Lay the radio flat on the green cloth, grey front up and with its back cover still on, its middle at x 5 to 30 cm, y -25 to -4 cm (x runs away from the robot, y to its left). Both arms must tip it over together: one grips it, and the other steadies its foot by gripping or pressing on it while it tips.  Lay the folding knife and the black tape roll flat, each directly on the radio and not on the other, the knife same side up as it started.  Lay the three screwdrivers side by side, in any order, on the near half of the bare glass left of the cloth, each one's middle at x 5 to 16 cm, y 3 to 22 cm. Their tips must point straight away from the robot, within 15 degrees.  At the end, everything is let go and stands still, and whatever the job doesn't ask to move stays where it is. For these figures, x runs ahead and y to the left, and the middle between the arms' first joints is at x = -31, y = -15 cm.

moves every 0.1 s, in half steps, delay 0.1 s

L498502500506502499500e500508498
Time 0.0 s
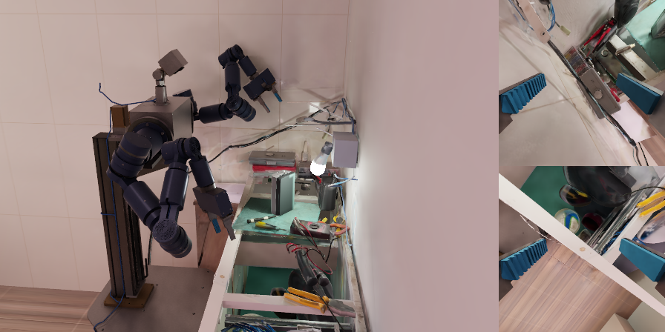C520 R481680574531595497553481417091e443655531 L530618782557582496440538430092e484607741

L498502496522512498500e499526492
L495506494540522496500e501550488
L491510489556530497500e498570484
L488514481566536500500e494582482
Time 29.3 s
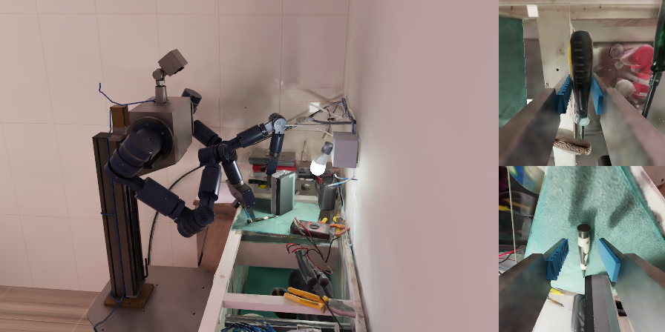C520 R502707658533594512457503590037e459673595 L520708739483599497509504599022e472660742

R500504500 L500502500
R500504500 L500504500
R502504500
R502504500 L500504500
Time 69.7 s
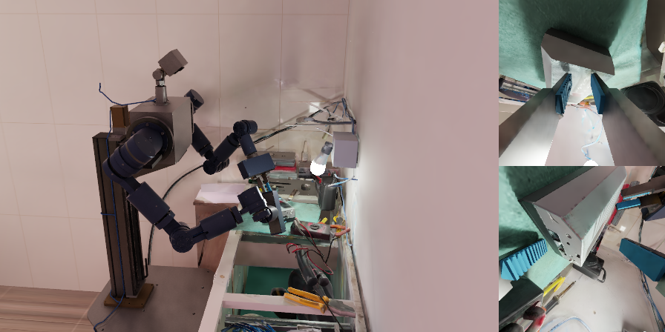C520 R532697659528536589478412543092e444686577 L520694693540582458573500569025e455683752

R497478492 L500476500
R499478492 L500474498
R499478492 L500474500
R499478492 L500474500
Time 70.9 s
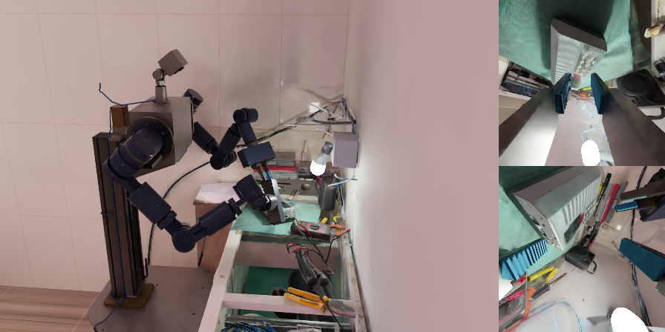C520 R531685656528536589478412543092e446683572 L520681693540582459573500569025e463676749

hold
R502502458500504500500e492500479
R501498371498512504500e473498434
R496488314494518505500e461492405
R491486350494514503500e467490425
R494494436498506502500e485494467
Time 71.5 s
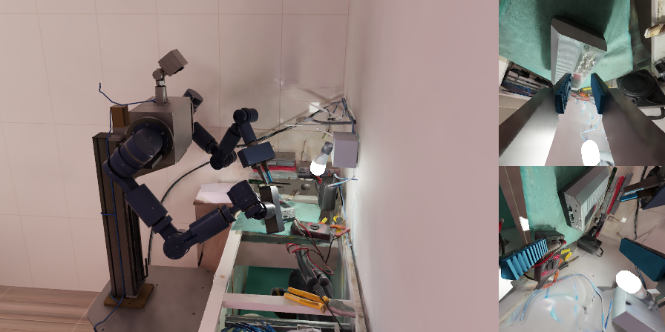C520 R531682625537539584484413547092e441683561 L520681693540582459573500569025e463676749

R497500488
hold
hold
hold
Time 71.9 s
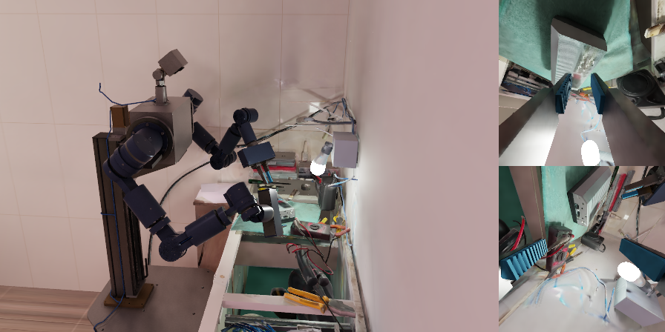C520 R530682623537539584485413547092e440682557 L520681693540582459573500569025e463676749

L502502502e500500502
L508504503498494504500e504498502
L517506506497484508500e508494499
L525510510497478512500e510490499
L531514513497474514500e514488499
L536516517498468516500e518486500
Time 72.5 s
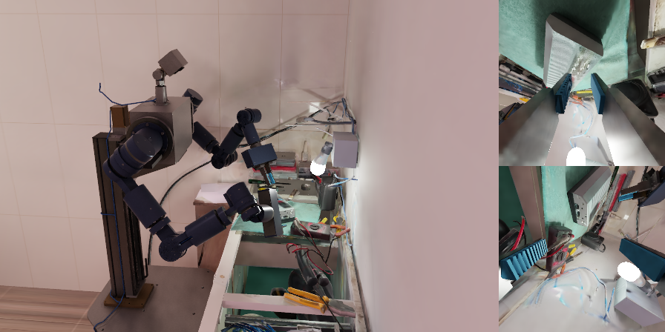C520 R530682623537539584485413547092e440682557 L524684695538584462563507578025e465675749

L540518520498462518500e520482500
L542520522496458520500e522480498
L543522524496454520500e522478500
L543524528498450520500e524476500
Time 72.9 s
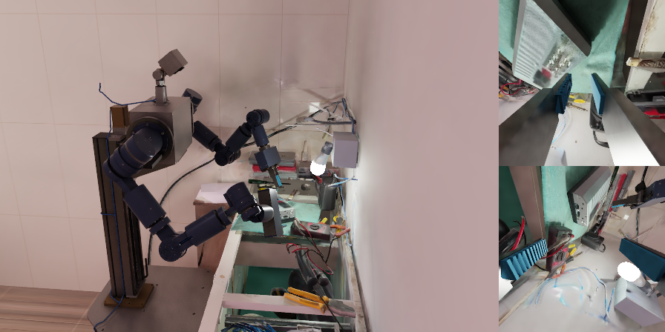C520 R530682623537539584485413547092e440682557 L532688699535589471534517593025e470671749

L543524530498448522500e526472497
L541524532498448520500e526470497
L538522535500446518500e524470500
L534522535500444518500e524468500
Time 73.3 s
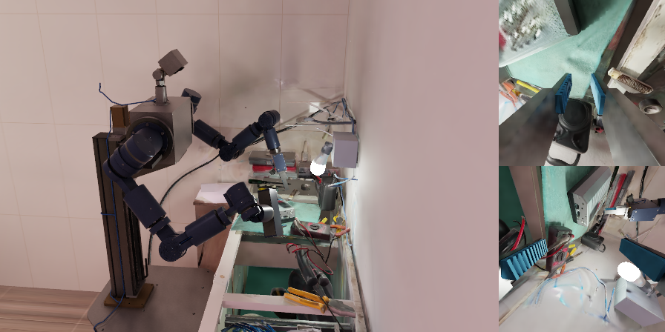C520 R530682623537539584485413547092e440682557 L542695707528595485484520597025e476664749

L530520535502446516500e524468500
L525520534504448516500e524466500
L521518534503448514500e522466500
L517514532505450510500e518470500
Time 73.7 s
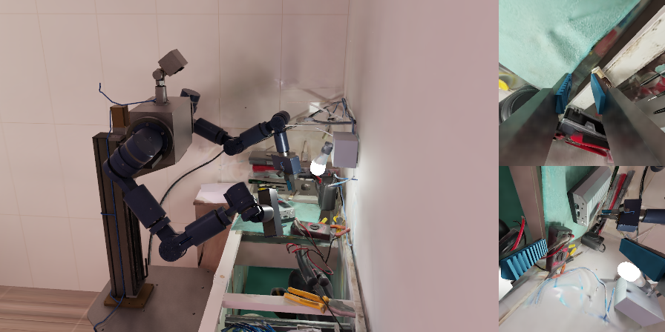C520 R530682623537539584485413547092e440682557 L548700714520598497443514581025e481657748

L513514531505454510500e516470500
L511512529505456508500e516470500
L509510527507460505500e514474501
L504508524507466505500e512474499
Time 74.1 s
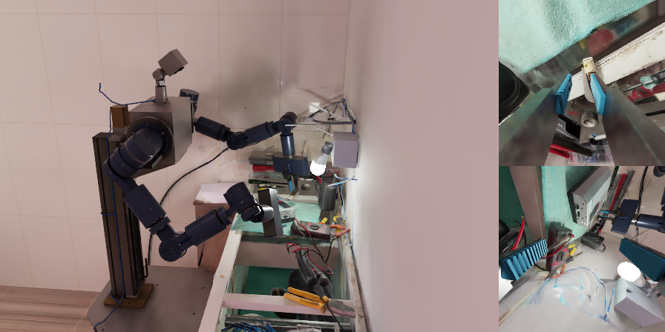C520 R530682623537539584485413547092e440682557 L550702720514599506420508560025e484651749

L502504522506470503500e510478499
L502504518504476502500e508484501
L501504514504480502500e506486501
L501502510504486502500e504488500
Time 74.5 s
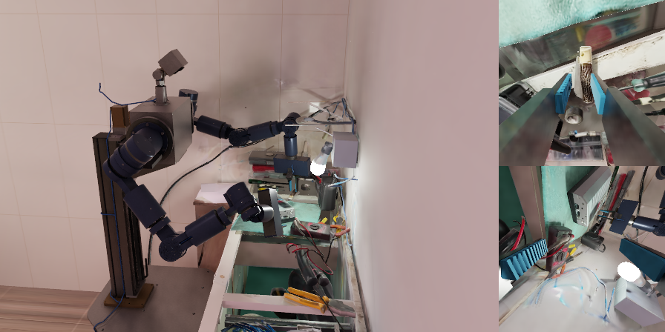C520 R530682623537539584485413547092e440682557 L550704724509599512409504541025e486647749

L501500506502494500500e502494500
Le500500500
hold
hold
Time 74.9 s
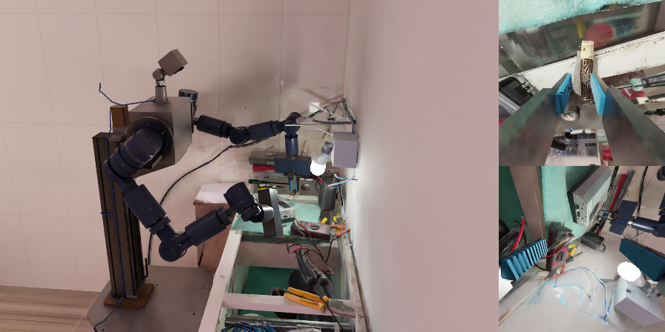C520 R530682623537539584485413547092e440682557 L551704725509599514407504537025e486645749

hold
hold
L500504500500500500525
L500508500500500500525
L498510502500500500508
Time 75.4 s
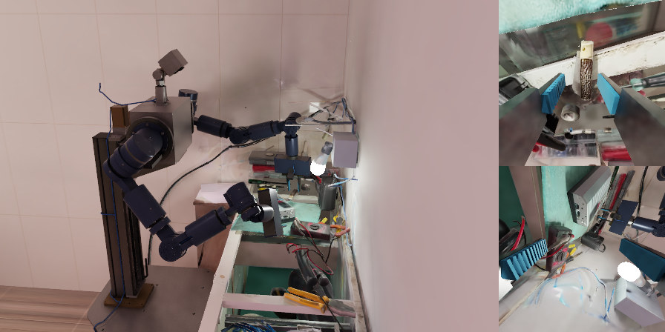C520 R530682623537539584485413547092e440682557 L551704725509599514407503537046e486646749

L498510502
L498510502
L498508500
L500506500
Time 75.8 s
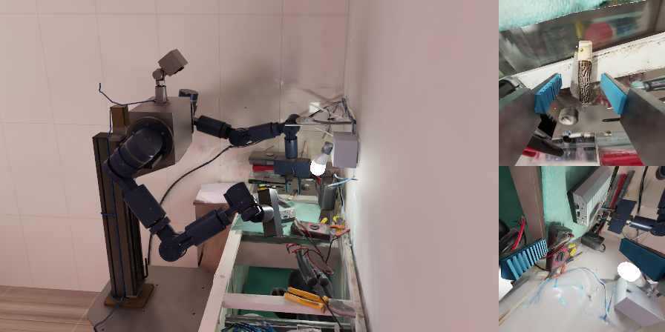C520 R530682623537539584485413547092e440682557 L550706726509599514407503536050e486647749

L500506502
L500506502
L500506500
hold
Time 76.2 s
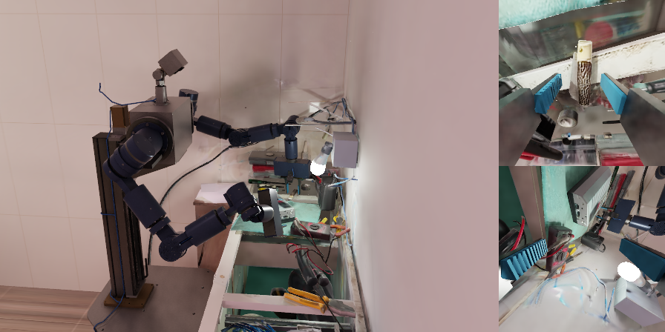C520 R530682623537539584485413547092e440682557 L550707726509599514407503536050e486648749

L500504500
L500504502
L500504502
L500506500
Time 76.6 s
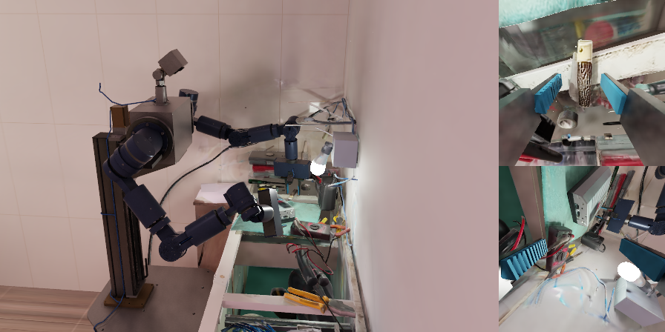C520 R530682623537539584485413547092e440682557 L550708726509599514407503536050e485648749

L500506500
hold
L500504500
L500506500
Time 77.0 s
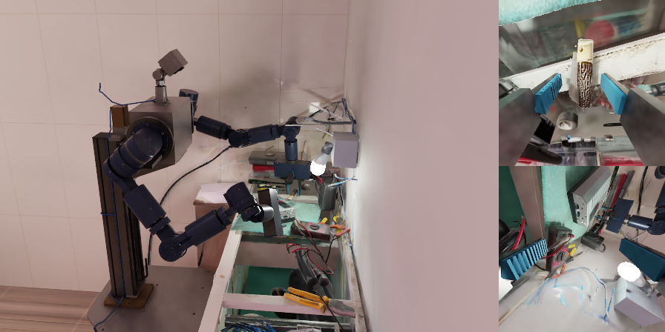C520 R530682623537539584485413547092e440682557 L550709726509599514407503536050e485649749

L500504500
hold
hold
hold
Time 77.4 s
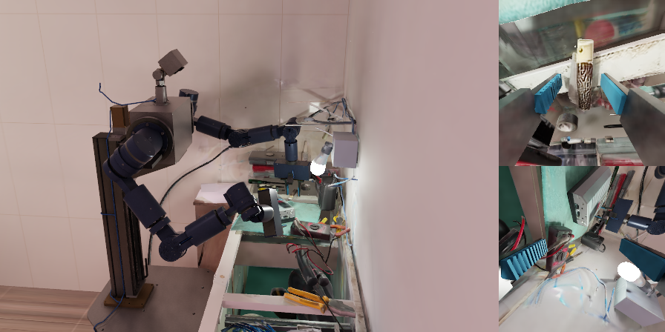C520 R530682623537539584485413547092e440682557 L550710726509599514407503536050e485649749

hold
L500500500500500500460
L500500500500500500460
L500500500500500500468
L500502500500500500482
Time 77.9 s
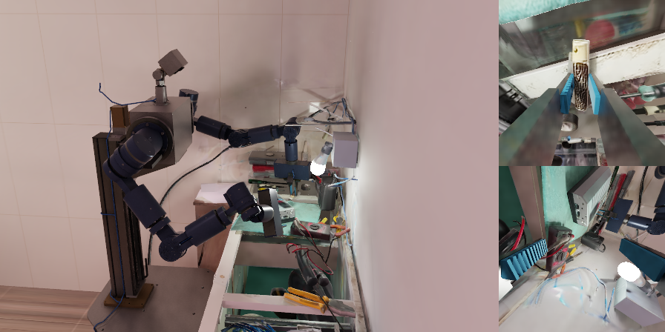C520 R530682623537539584485413547092e440682557 L550710726509599514407503536019e485649749

L498502500500500500482
L500500500500500500482
hold
hold
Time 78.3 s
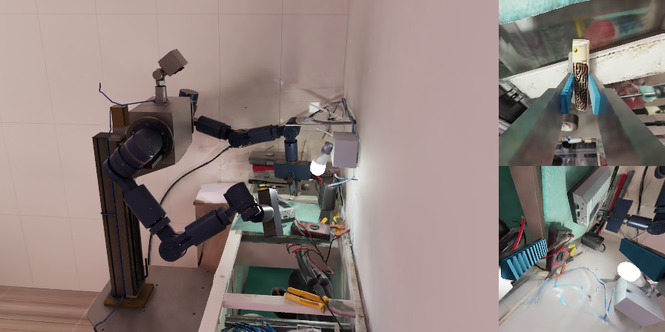C520 R530682623537539584485413547092e440682557 L551710726509599514407504537018e485649749

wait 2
L498490500
L498480498
L500478496
L500476498
